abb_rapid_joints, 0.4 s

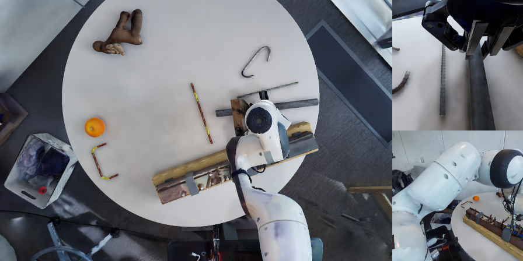R joints 8 56 -8 -86 -18 143 99, 706 -21 21, 5 -28 -96, -99 -16 -1, 27. Camera 757 231 1100, -13 1 -99, 1 -100 -1
MoveAbsJ [8.3,56.2,-7.7,-86.3,-17.7,143.0,98.9], vmax, fine, tool0;
g_MoveTo 27.4;

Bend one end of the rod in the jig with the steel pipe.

MoveAbsJ [8.3,56.1,-7.6,-86.1,-17.5,142.0,98.9], vmax, fine, tool0;
g_MoveTo 0.4;
